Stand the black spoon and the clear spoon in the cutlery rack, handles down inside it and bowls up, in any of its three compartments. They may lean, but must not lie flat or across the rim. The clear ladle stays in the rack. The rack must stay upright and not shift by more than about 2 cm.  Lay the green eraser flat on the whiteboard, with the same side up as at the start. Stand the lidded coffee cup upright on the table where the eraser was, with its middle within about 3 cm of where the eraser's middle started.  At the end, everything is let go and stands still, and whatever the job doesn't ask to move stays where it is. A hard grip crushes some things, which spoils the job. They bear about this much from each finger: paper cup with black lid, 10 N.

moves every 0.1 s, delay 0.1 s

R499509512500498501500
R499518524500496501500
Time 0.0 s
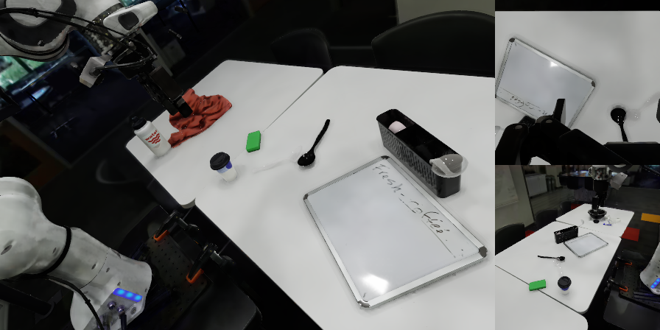C538 R434563379514598488437518575089e334474313

R498526536501493501500
R498524533501494502500
R498526535501495502500
R499527537501495502500
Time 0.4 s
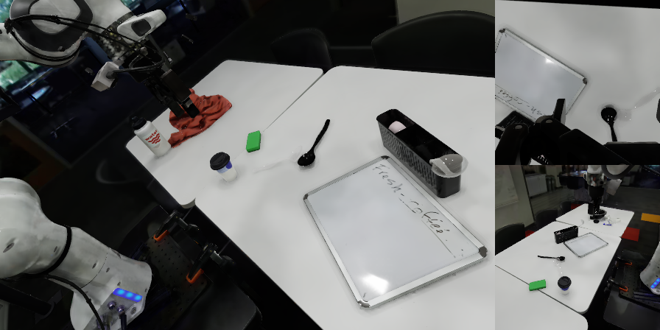C538 R434569386514598489432518571089e337472316

R499528541501494502500
R499522535501496502500
R500523537501496502500
R501523539502495502500
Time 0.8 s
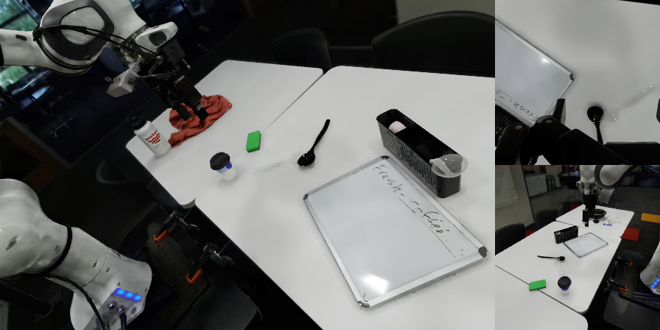C538 R432578396514599490427517566089e345470323

R501526544502495503500
R501521537501496503500
R501523538501495503500
R502524540501495502500
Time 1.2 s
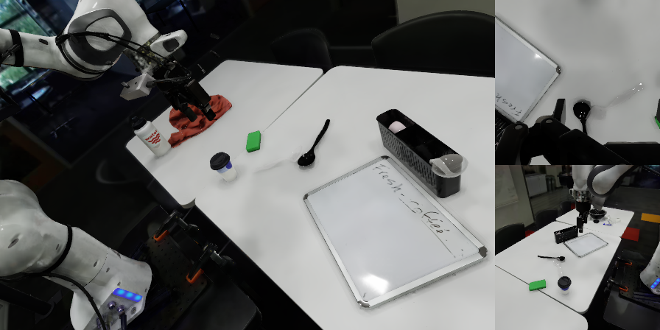C538 R432585405512599491423515562089e352470330

R501527544501494502500
R501522537501495502500
R501524538501495502500
R502525540501495502500
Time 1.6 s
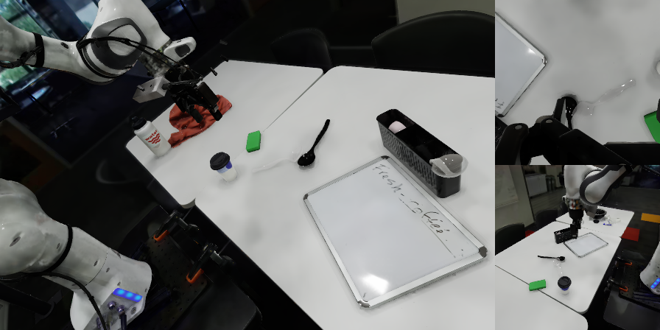C538 R431592414512599492419514557089e359470338

R502528543501494503500
R502523537501495502500
R502525538501494502500
R503526540501494502500
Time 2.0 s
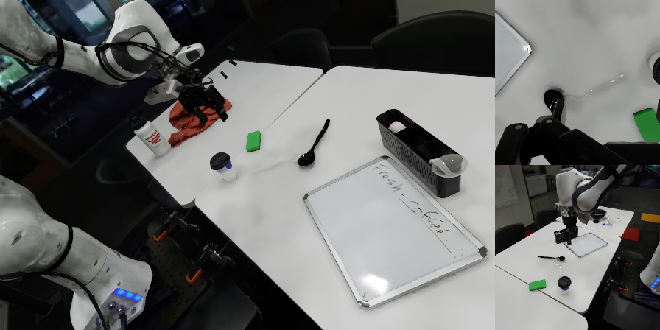C538 R431600424510599494416512553089e365473346

R502529543501492502500
R503524536501493502500
R503526537501493502500
R504527538501493501500
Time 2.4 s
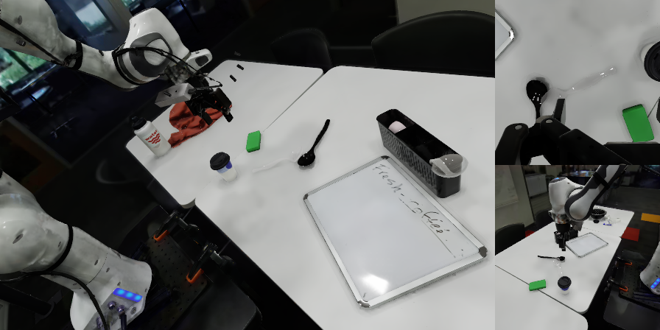C538 R430607433508600495413510548089e371476354

R504529542501492501500
R504524536501493501500
R504526537500493501500
R505528538500492501500
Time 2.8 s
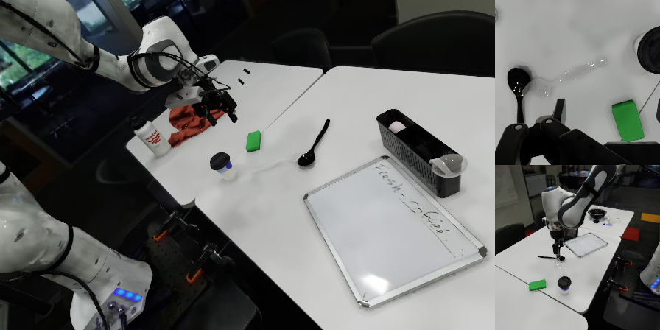C538 R429615442506600496410507543089e377481362

R505531542501491501500
R505526536501492500500
R505528536501492500500
R505529537501492500500
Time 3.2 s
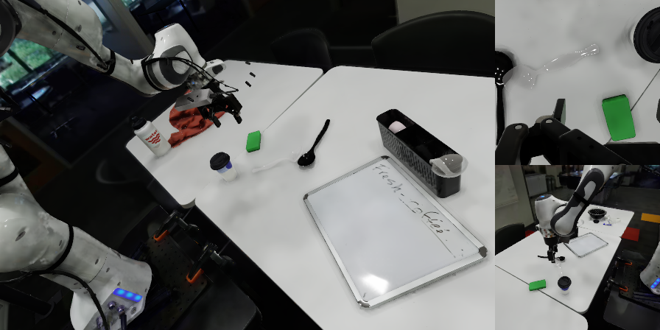C538 R429623451505600497407506537089e382487370

R505531541501492500500
R505526535501493500500
R505528536501493500500
R505530538501492501500
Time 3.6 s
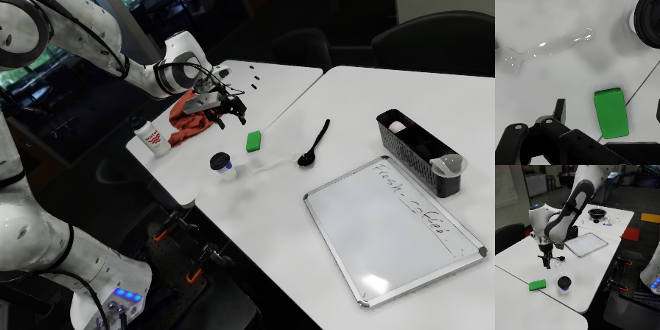C538 R428631459504600497405504532089e386494377

R505533541501491501500
R505527534501493500500
R505529534501493500500
R505531535501492500500
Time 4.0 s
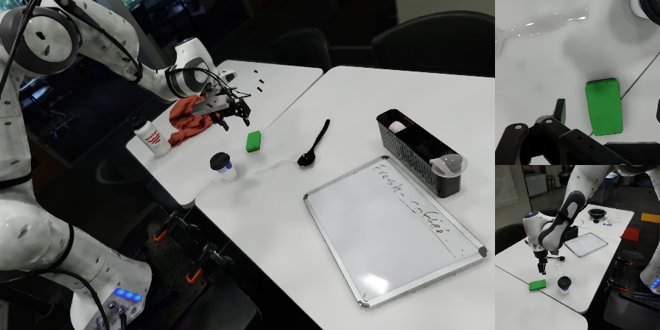C538 R428639467502600498404503527089e389501382

R505528533501492500500
R505532534501492500500
R505533533500492500500
R505527527500493500500
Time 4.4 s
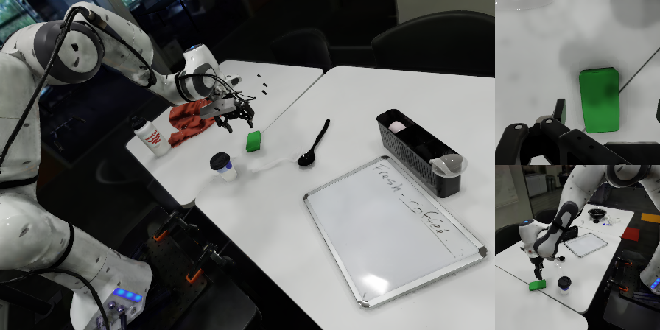C538 R428647474501600499402501521089e392510388

R505525525500494500500
R505522521500495500500
R505519519500495500500
R504515515499495500500
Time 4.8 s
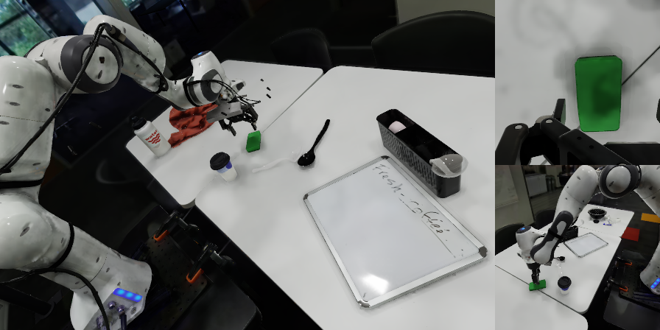C538 R428656480500600501401500516089e393519392

R504513513499496500500
R504511510499496500500
R504509509499496499500
R504509507499496499500
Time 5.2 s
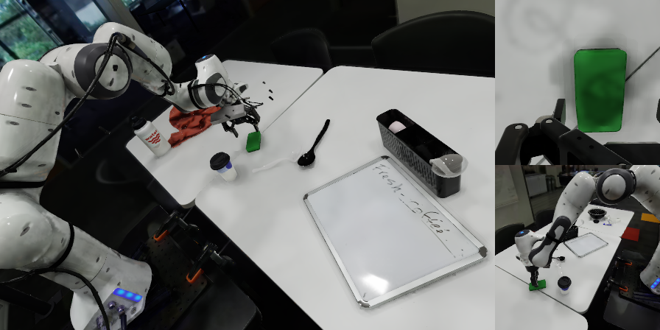C538 R428660483500600501401499514089e394524394

R503508507499497499500
R503508507499497500500
R503506507499497500500
R503504506
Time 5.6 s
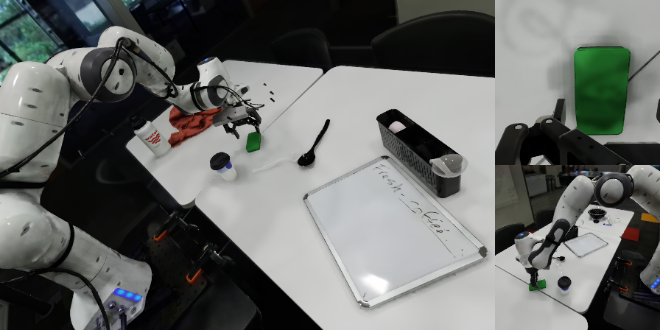C538 R428662484499600501401499512089e395526395

R503501504
R503500503
R503499503
R502499503
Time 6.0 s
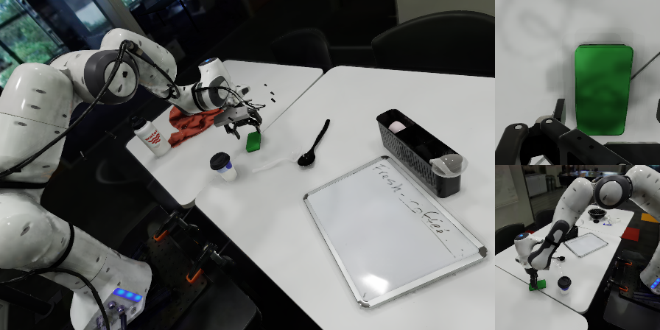C538 R428663484499600501401499511089e395527395

R502499502
hold
hold
hold
